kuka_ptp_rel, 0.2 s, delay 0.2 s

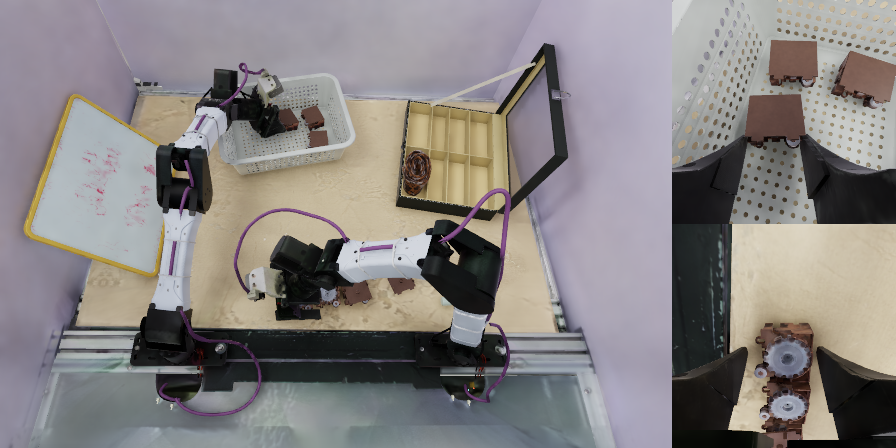R joints 70 104 60 -21 -13 -28, 109 57 26, -7 46 -89, 98 18 1, 76. L joints -6 157 136 -22 47 35, 630 131 36, 41 -79 -46, -89 -46 0, 57. Camera -186 12 975, 46 -4 -89, 0 -100 4

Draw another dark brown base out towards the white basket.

R: PTP_REL {A1 0.14, A2 -0.30, A3 -0.28, A4 0.14, A5 0.18, A6 0.09}
R: GRIP(6.9)
L: GRIP(15.7)
